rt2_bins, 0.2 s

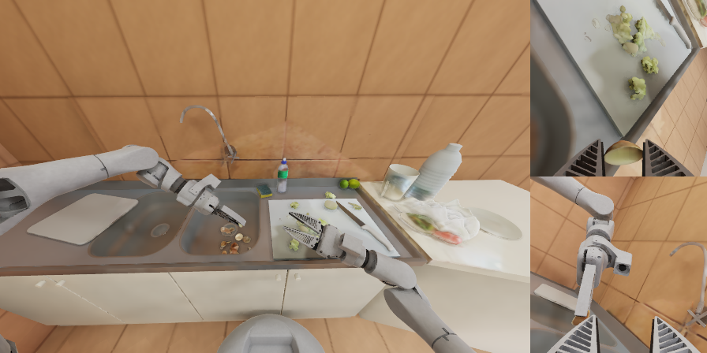R 403 -62 194, 42 89 20, 78 -46 43, 47. L 439 123 149, -9 -77 -64, -49 -52 70, 33. Base. Camera 51 25 611, 84 0 -54, 0 -100 0

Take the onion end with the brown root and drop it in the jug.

0 128 128 128 128 128 128 155 127 91 147 96 126 116 192 128 128 128
